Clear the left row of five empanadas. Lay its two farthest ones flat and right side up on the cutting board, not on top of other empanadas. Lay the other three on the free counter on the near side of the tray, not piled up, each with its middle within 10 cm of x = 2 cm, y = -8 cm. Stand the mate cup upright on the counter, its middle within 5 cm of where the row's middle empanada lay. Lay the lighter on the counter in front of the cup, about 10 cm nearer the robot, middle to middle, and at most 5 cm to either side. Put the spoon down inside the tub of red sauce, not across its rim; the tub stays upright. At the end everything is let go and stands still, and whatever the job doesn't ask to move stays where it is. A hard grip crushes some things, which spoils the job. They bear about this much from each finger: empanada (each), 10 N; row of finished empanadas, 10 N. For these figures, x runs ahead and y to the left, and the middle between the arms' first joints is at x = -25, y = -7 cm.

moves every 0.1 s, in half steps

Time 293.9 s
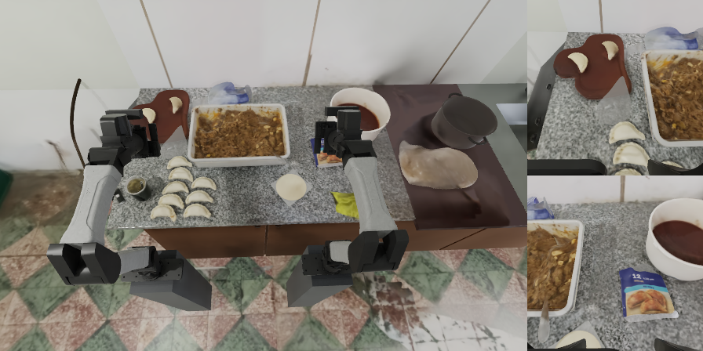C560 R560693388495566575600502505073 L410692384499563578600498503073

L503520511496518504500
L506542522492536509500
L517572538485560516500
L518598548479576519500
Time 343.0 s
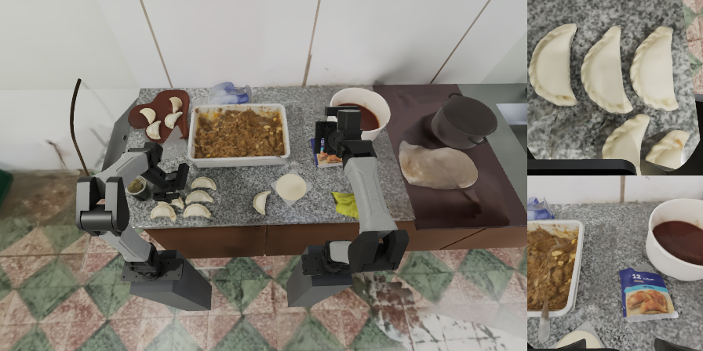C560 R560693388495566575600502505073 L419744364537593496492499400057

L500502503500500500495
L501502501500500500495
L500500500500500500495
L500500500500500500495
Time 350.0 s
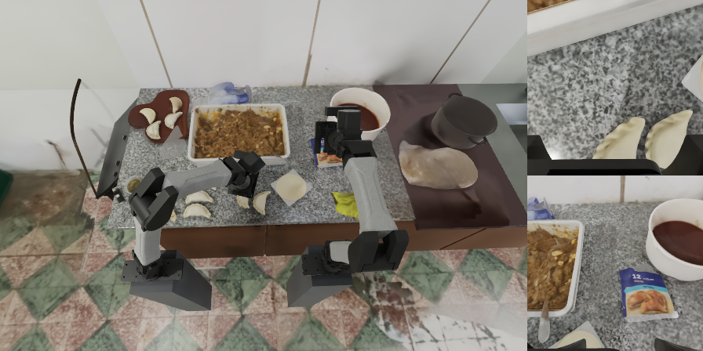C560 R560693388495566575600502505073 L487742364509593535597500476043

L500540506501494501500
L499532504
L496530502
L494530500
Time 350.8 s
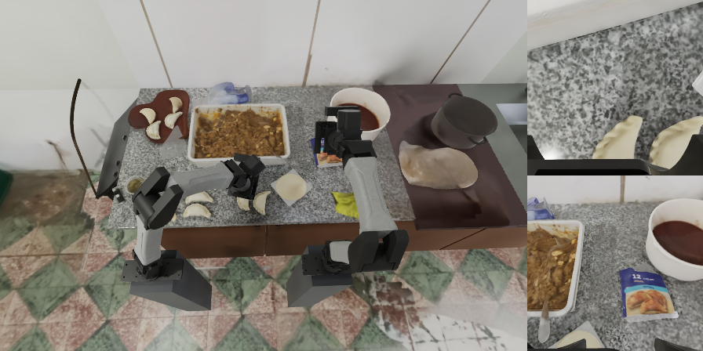C560 R560693388495566575600502505073 L487747364507593535598501478055

L500504500500500500512
hold
hold
hold
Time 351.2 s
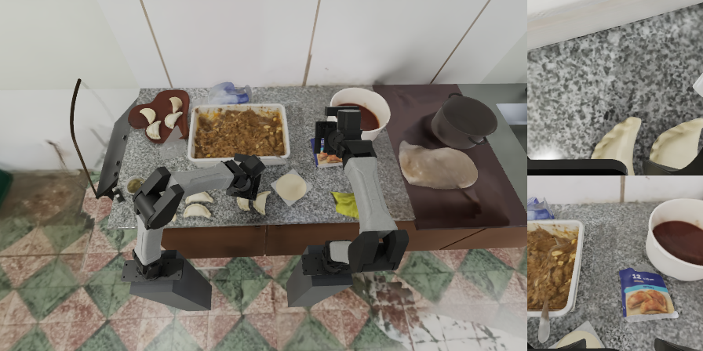C560 R560693388495566575600502505073 L487747365507593536598501478062

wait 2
L497470497
L496442499499504501500
L460422493496522504500
L430404489496542504500
L383424478493564507500
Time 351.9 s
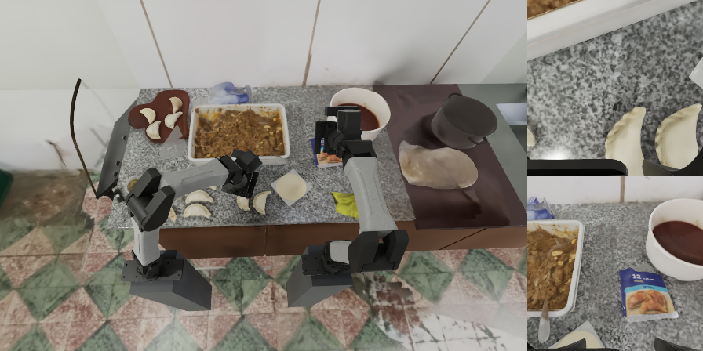C560 R560693388495566575600502505073 L484741364508594534596502472062

L348458469489578512500
L333492458485584516500
L339506458482588516500
L349504462485594513500
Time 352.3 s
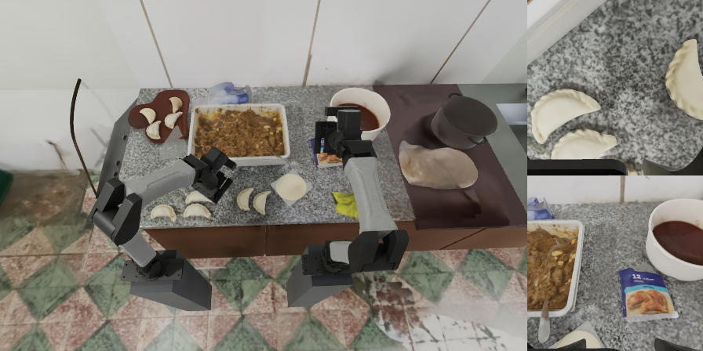C560 R560693388495566575600502505073 L453738359510597523579506439062

L353498466488600510500
L355496468486608509500
L353498466485612510500
L370500469485606510500
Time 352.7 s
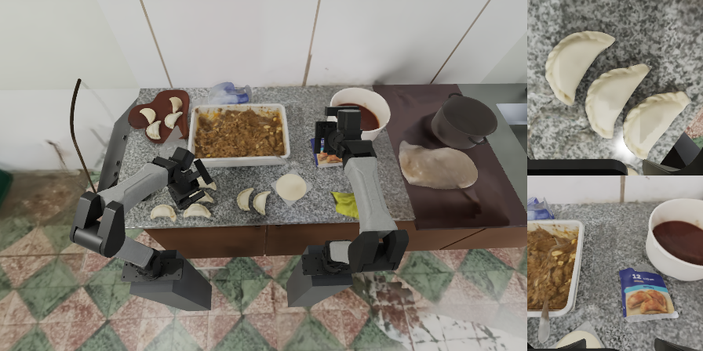C560 R560693388495566575600502505073 L428738355511599511547505412062

L384502468486600509500
L414500474489584506500
L434498479492570503500
L466494490496548499500
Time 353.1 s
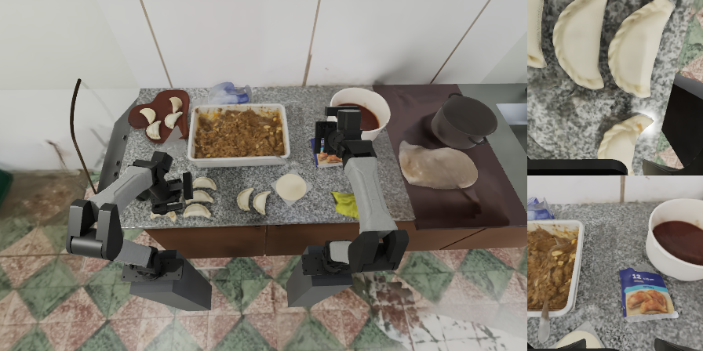C560 R560693388495566575600502505073 L413740352508600501514500401062

L487492493500532497500
L498492496500520497500
L503492494501512496500
L504492496500506497500
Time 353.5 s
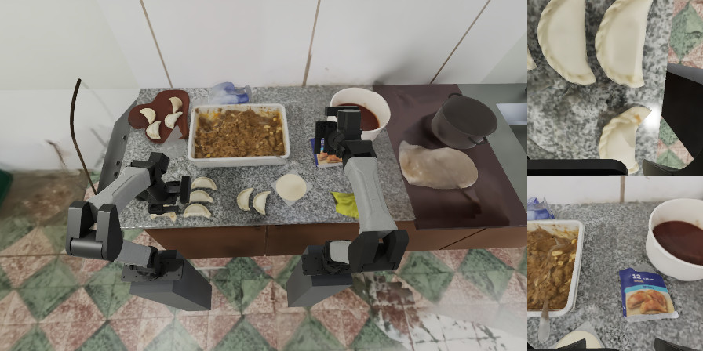C560 R560693388495566575600502505073 L412740352508600500504500400062

L504492496
L503494497
L503496497
L503496500
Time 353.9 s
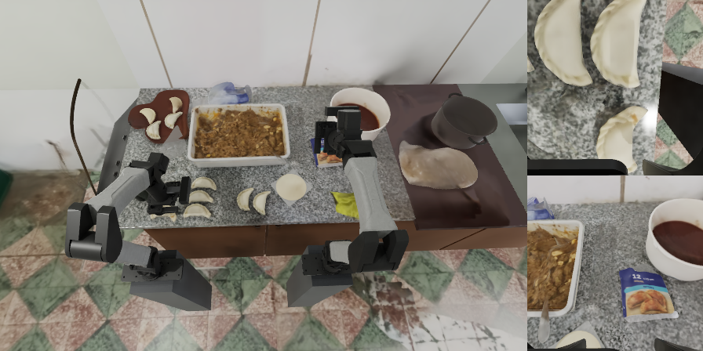C560 R560693388495566575600502505073 L412739351509600499502499400062

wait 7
L499498504
hold
hold
hold
hold
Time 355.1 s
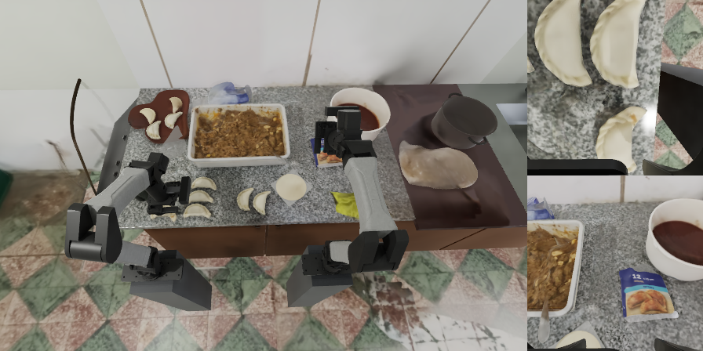C560 R560693388495566575600502505073 L412739351509600499502499400062

hold
hold
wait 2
L503512500500500492500
L503524500501498484500
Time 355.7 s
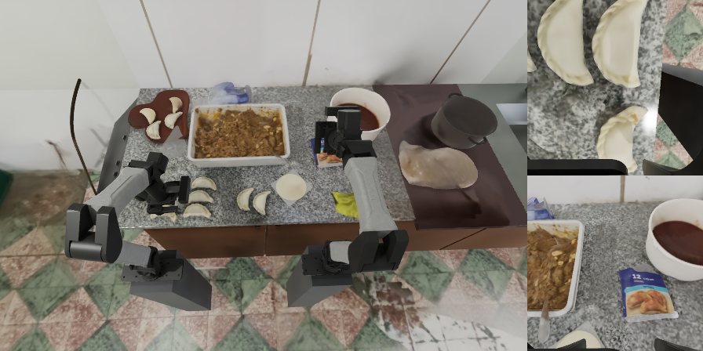C560 R560693388495566575600502505073 L412739351510599500503499400062

L504532498501498484500
L507540496500500489500
L510542493498504493500
L508542494
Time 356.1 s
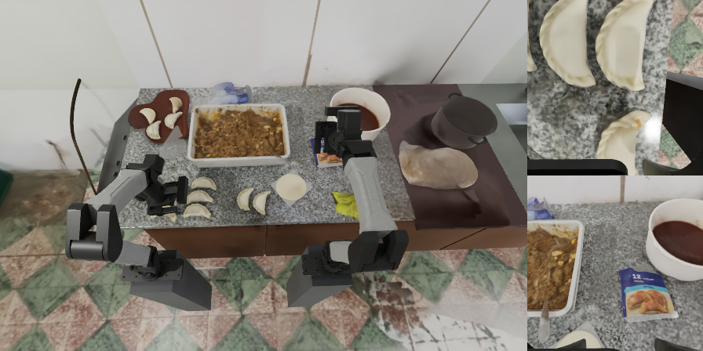C560 R560693388495566575600502505073 L412742351516599501505500400062

L505544494
L504542496
L504534496
L503524494
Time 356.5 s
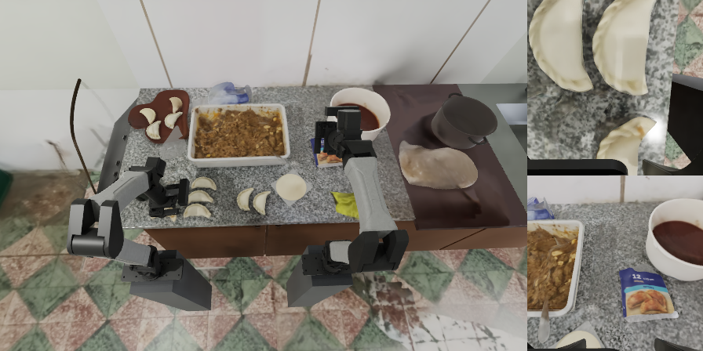C560 R560693388495566575600502505073 L412746352516599501505501400062

L503518494
L503516491
L502516489496502499495
L502516486494502500495
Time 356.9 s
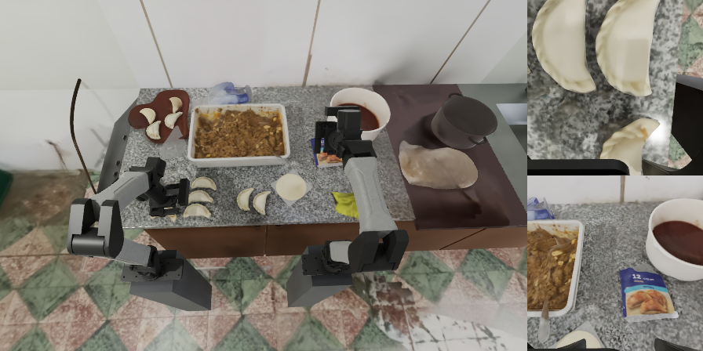C560 R560693388495566575600502505073 L412747352517599502504501400058

L501514487494500500495
L503508494497500500495
L503502500500500500495
L503500500500500500495
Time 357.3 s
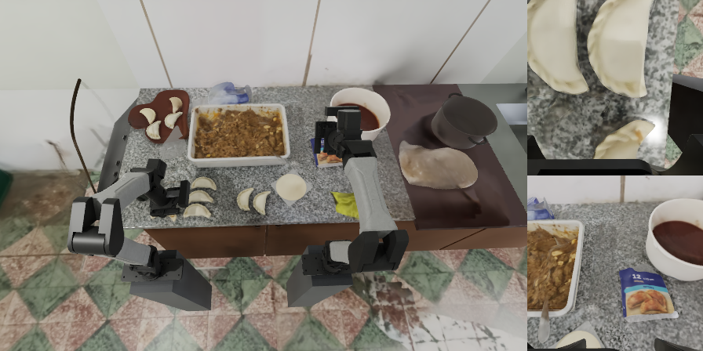C560 R560693388495566575600502505073 L412748351516599500504499400048

L501500499500500500495
L501500499500500500495
L499480499500500500495
L500460500500500500495
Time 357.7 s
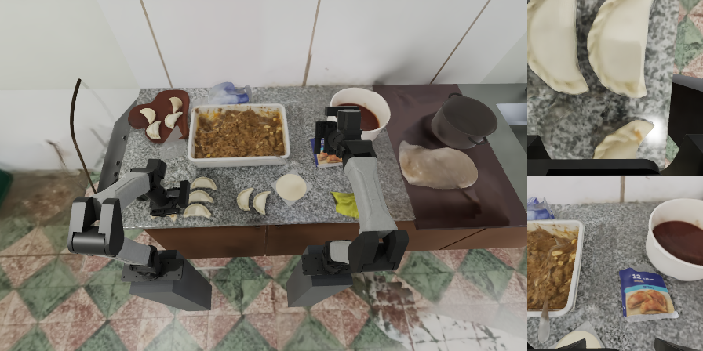C560 R560693388495566575600502505073 L412748350516599500504499400043

L500442500500500500495
L502430504503500500495
L500444506504500498495
L500464500501500499495
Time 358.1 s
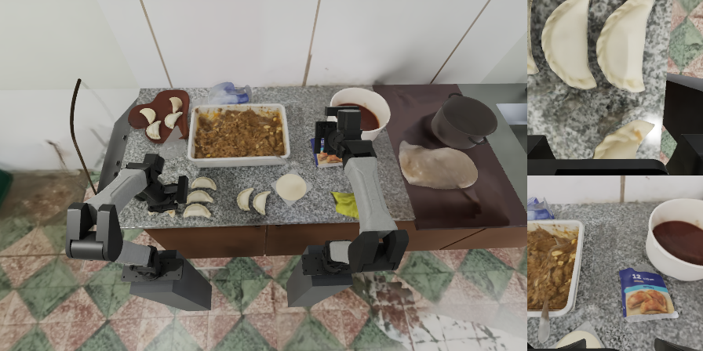C560 R560693388495566575600502505073 L412741352517599501504501400039

L500480494497500500495
L500484497500500500495
L500484503501500501495
L500484506503500500508
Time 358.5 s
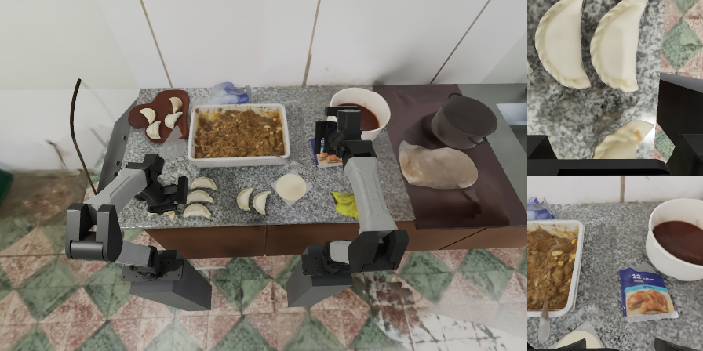C560 R560693388495566575600502505073 L412741350517599499504498400038

L500484506
L499488507
L500492503
hold
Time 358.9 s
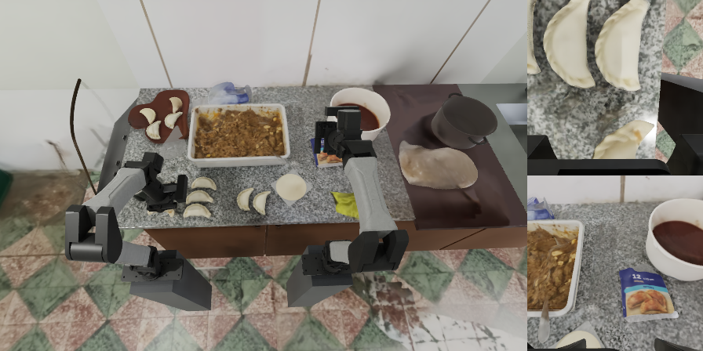C560 R560693388495566575600502505073 L412739351517599500504500400038

hold
hold
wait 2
L513480507501492499500
L526458511501484499500
